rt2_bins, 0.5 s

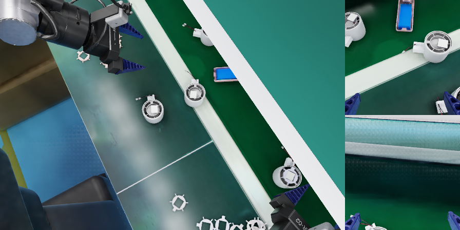R 531 -221 185, 95 18 -26, 19 -98 2, 90. L 364 298 170, 72 -30 -62, -40 -91 -2, 88. Camera 265 -53 745, 15 27 -95, 88 -48 0

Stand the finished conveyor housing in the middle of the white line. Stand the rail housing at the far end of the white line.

0 117 143 96 128 132 150 37 156 91 94 134 142 79 38
